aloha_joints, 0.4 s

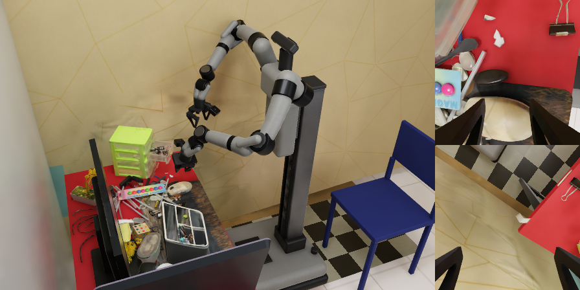R joints -64 86 -81 -131 -19 4 -63, 300 -232 190, -1 1 -100, 82 57 0, 89. L joints -40 24 -61 -97 -5 50 -43, 464 -29 83, 16 -32 -93, -99 -5 -15, 43. Camera 845 1494 1289, -29 -77 -56, -94 35 0
[-0.701, 0.414, -1.072, -1.690, -0.082, 0.869, -0.759, 0.47, -1.122, 1.493, -1.407, -2.282, -0.337, 0.068, -1.095, 0.99]

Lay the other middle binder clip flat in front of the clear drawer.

[-0.718, 0.463, -1.015, -1.620, -0.074, 0.780, -0.827, 0.48, -1.122, 1.493, -1.407, -2.282, -0.337, 0.068, -1.095, 1.00]
